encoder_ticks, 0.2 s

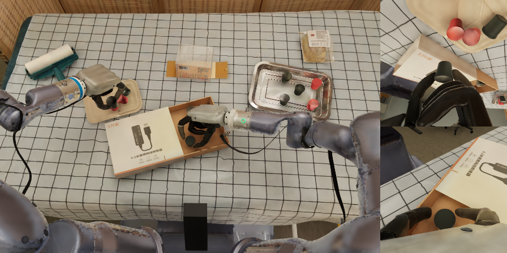R joints 52 -107 23 -45 -156 39 80, 318 37 40, -66 49 -57, 59 80 0, 33, tips -2 95 118, -16 123 141, -25 79 102, -36 79 79, -53 78 71. L joints -50 -62 -1 -86 85 31 2, 404 265 92, -33 -46 -82, 87 -48 -9, 24, tips 32 94 112, 60 116 133, 54 77 86, 61 79 67, 72 81 52. Camera -3 -1 860, 41 4 -91, 7 -100 -2
2641,836,2310,1541,274,2492,2956,33,-2,95,118,-16,123,141,-25,79,102,-36,79,79,-53,78,71,1481,1337,2036,1072,3013,2402,2074,24,32,94,112,60,116,133,54,77,86,61,79,67,72,81,52

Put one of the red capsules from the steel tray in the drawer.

2635,950,2325,1374,288,2415,2966,41,-2,95,117,-16,122,140,-25,79,102,-36,79,79,-53,78,71,1480,1340,2020,952,2917,2405,2237,0,32,94,112,60,116,133,54,77,86,61,79,67,72,81,52
